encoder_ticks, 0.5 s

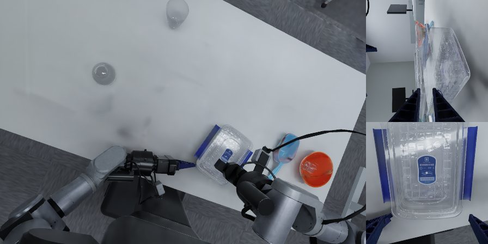R joints -48 -53 48 -143 -64 106 12, 217 -153 178, 11 -2 -99, -23 -97 -1, 103. L joints 12 23 -34 -87 -57 -47 130, 172 -53 74, 24 -96 -13, -5 12 -99, 17. Camera 278 172 852, 4 -16 -99, 39 -91 16
1498,1443,2599,426,1323,3249,2181,103,2185,2308,1664,1055,1401,1514,3522,17

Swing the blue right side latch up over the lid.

1530,1406,2585,415,1350,3203,2155,103,2202,2342,1659,994,1382,1544,3484,16
